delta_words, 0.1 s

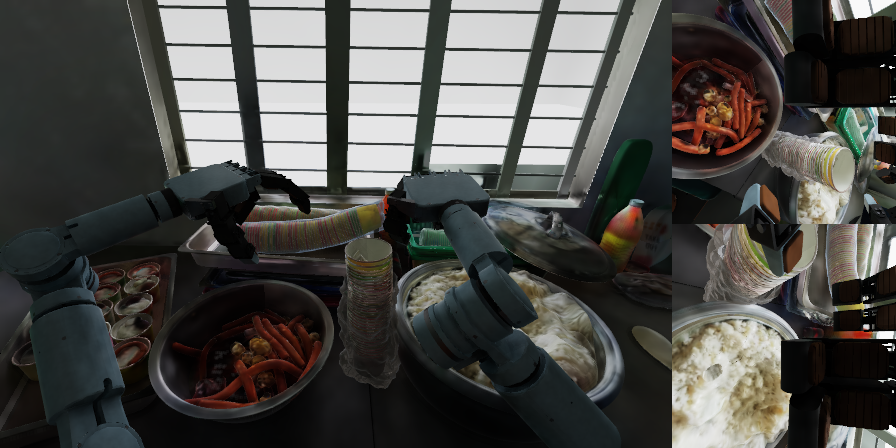R 131 269 520, -6 98 20, -38 16 -91, 48, tips -74 -71 110, -82 -128 117, -60 -142 115, -14 -81 61, 5 -92 53. L -117 250 464, 23 97 7, 46 -17 87, 115, tips -79 57 118, -103 184 107, -80 198 102, -12 82 61, 8 92 53. Base. Camera 617, 0 44 90, 100 0 0

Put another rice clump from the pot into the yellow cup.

R right 19 down 33 near 6 tipnear 2 cw 5 tipleft 1 open 2t500500500i500501500m500501500r500500500l500500500 L right 0 open 1t501501500i500500500m500499501r500500500 B500500501
